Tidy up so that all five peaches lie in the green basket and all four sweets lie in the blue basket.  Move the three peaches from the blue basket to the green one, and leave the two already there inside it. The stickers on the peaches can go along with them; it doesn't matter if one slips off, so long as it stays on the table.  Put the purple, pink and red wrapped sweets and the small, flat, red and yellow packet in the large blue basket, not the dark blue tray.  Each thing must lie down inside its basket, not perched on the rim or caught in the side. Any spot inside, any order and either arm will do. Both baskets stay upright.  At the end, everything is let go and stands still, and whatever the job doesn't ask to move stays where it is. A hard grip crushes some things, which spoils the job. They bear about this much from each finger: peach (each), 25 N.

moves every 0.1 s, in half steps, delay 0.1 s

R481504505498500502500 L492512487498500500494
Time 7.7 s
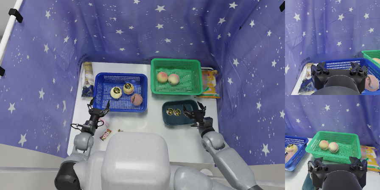C570 R571801348482556581598502520090e620721211 L439801354520525595598500479090e407782196

R463510508497500505500 L485522474496500501494
R418516518492500514500 L467550447491502506487e457450461
R387524525489502520500 L453570427485504509487e447432450
R359524530488500522500 L439588415476504512487
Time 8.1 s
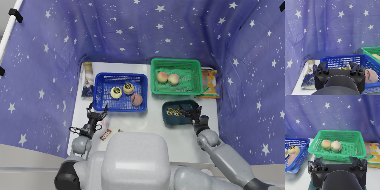C570 R560805351481559579598512515090e622719226 L433809345521531593597501477076e403775190

R352528527484498523500 L436588411470504513487
R348528524482498523500 L432586412463506521487
R350530524482500523500 L432586412458506525487
R349532522482500523500 L435580414452506528487
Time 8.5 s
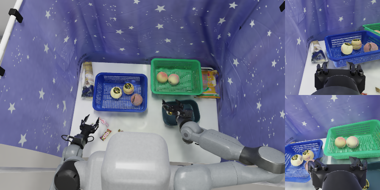C570 R534810357473563573594532508090e622716262 L420828327518557580596508473059e394763184

R349530522481500521500 L439580415449506531487
R352532523481502521500 L452564431458504527487
R352532523481504521500 L462552444467504522492
R356538523483506519500 L482532465482502511500e459482521
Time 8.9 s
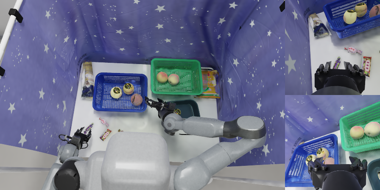C570 R510815361466567566589546499090e611718289 L410841313508580560593516467044e385758186

R356538523485506519500 L491516483493502505500
R357546520485504517500 L498510490
R359552520485506517500 L497506496e472484515
R368556521488506514500 L500504498e467480518
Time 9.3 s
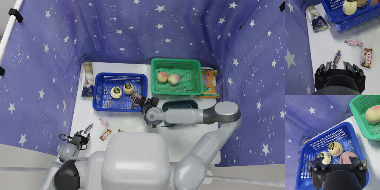C570 R482825367461570560581557487090e592730309 L408844310505583555592517466043e380755189

R373558518490504512500 L499502496
R404546510491502508500e429570522 L501502496
R432530508495502505500e451556508
R468516501 Le478488514
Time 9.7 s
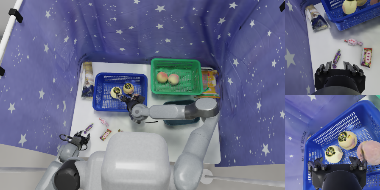C570 R463833370459571557578560481090e578741315 L408844309505583555592517465043e376753191

R487508498 Le478488514
hold
hold
hold
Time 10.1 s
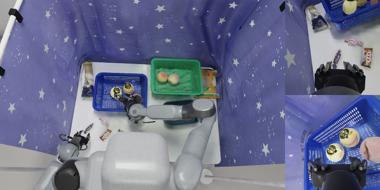C570 R462834370458571557577560481090e576744316 L408844310505583555592517465043e374752192

hold
hold
hold
hold
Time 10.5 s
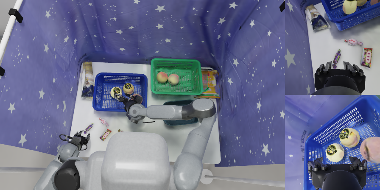C570 R462834370459571557577561481090e575745316 L408844310505583555592517465043e374752192

hold
R490516512
R480532524
R466554538
R459568548
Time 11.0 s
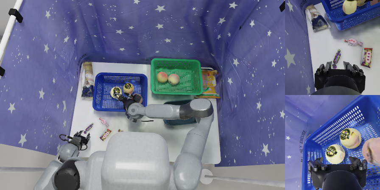C570 R458840375459571557577560481090e571748316 L408844310505583555592517465043e374751192

R465560543
R471546531
R477530520e471530495
R482522515e481526493
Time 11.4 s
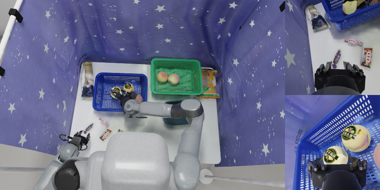C570 R453849382459571557578560481090e563753317 L408844310505583555592517465043e374751192

R491514506498500500494
R496506503500500500494
R498500500500500500487
R498500498500500500487
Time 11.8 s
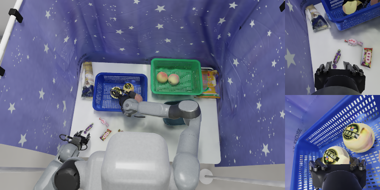C570 R452851383459571557577560481083e561756316 L408844310505583555592517465043e374751192

R498500500500500500487
R500502500500498500487
R500480500500498500487
R500458500500500500487
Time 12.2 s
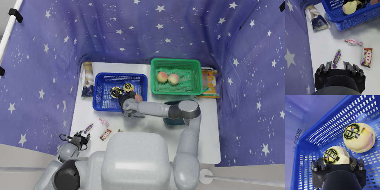C570 R452851383459571557578560481077e562755317 L408844310505583555592517465043e374751192

R498436502500500500494e519480505
R497424507502500502494e521476505
R497446509503500504494
R499476506502500502504
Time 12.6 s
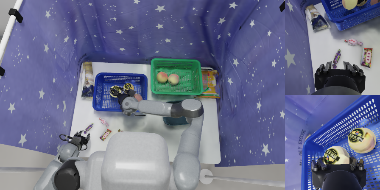C570 R451840383459571557578560481077e564752317 L408844310505583555592517465043e374751192

R503492506
R501494504
R501494504
R500494502
R500494502
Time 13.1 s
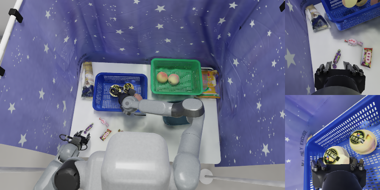C570 R452840383459571557578560481077e564752317 L408844310505583555592517465043e374751192

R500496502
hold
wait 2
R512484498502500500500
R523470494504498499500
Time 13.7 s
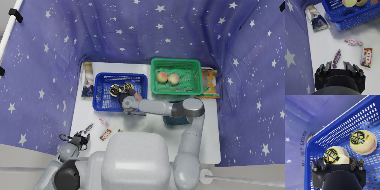C570 R452839383459571557578560481077e567750317 L408844310505583555592517465043e374751192

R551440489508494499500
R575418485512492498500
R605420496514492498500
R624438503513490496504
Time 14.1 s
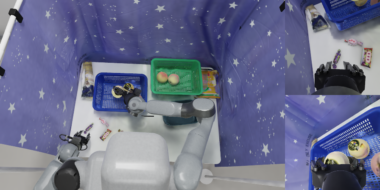C570 R463824380455566560578561491073e581742313 L408844310505583555592517465043e374751192

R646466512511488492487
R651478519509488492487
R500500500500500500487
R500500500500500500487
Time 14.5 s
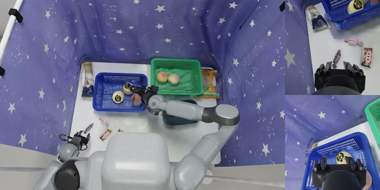C570 R485818385456564563581559497059e597734304 L408844310505583555592517465043e374751192

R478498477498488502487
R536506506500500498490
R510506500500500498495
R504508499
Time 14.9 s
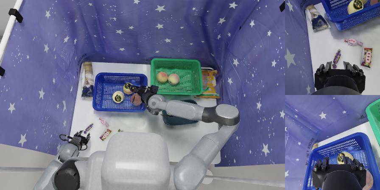C570 R481817382451563560580560502046e597733304 L408844310505583555592517465043e374751192

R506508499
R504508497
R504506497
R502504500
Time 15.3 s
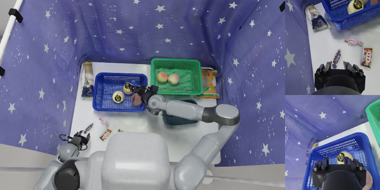C570 R482818382451564560580560502046e597733305 L408844310505583555592517465043e374751192

hold
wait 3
R490508490497500496540
R481516483495498493540
R453530461485492482534
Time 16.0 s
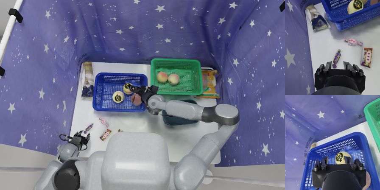C570 R482819381453566559582558501065e595733306 L408844310505583555592517465043e374751192

R436544446477486473515
R419542443477482471505
R420544445477484471500
R434530460484488480500
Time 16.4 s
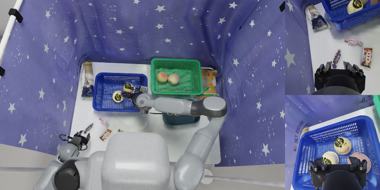C570 R473830371464582543591541499089e583733315 L408844310505583555592517465043e374751192

R451516474490492490500
R478508488495496497500
R487500498
R496498501
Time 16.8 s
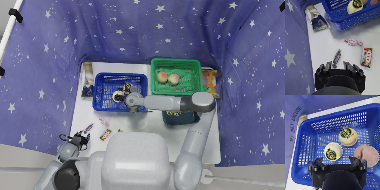C570 R465833366468587536594534501089e572734321 L408844310505583555592517465043e374751192

hold
hold
R496498499
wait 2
R490516510
R479532520
R468560528
R461578531
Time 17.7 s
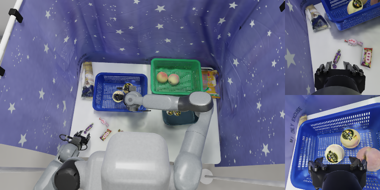C570 R461838370467587537594535502089e568737322 L408844310505583555592517465043e374751192

R468574524500498500500
R476560516
R486542511
R489530508
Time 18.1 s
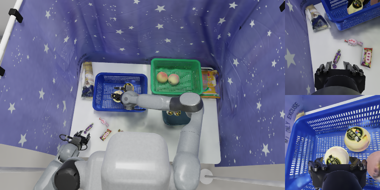C570 R457850375467587537594535502089e560743322 L408844310505583555592517465043e374751192

R492516503500500500494e493522493
R498508500500500500494e501520492
R500504498498502500487
R504504499498502500487
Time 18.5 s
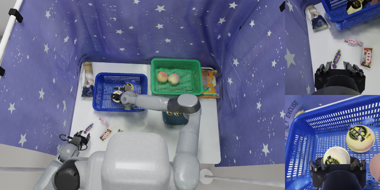C570 R455852375466587537593536503082e559746322 L408844310505583555592517465043e374751192

R504504501500502498487
R504504501500502498487
R504482501500500500487
R504462501500500500487
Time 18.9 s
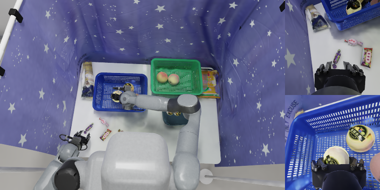C570 R455851375466587537594535502077e559745322 L408844310505583555592517465043e374751192

R502440502500500500494e520484501
R495424505500500502494e518480501
R493448505500500502494
R495476507502500502504
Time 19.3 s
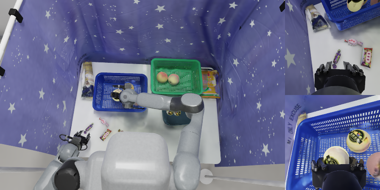C570 R456841375467587536594535502077e562743322 L408844310505583555592517465043e374751192

R498492502
R498494500
R498496500
R496496501
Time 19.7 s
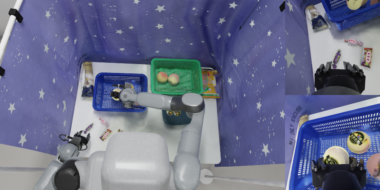C570 R456841375467587536594535502077e562742322 L408844310505583555592517465043e374751192

R498496500
R498496500
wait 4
R515486504
R529472505
R565444511502500498500
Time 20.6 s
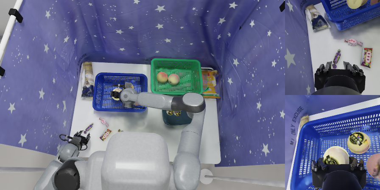C570 R458838375466587537594535502077e566740321 L408844310505583555592517465043e374751192

R591426513503500495500
R618428524505500495500
R633440530505500495500
R644458536
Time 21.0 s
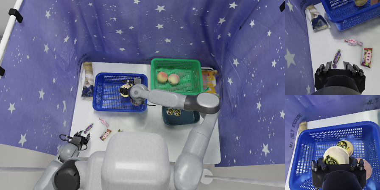C570 R478825378469587538595532505077e581731316 L408844310505583555592517465043e374751192

R645466538501500496500
R648476538501500492500
R649480539501500492500
R648496538499500492500
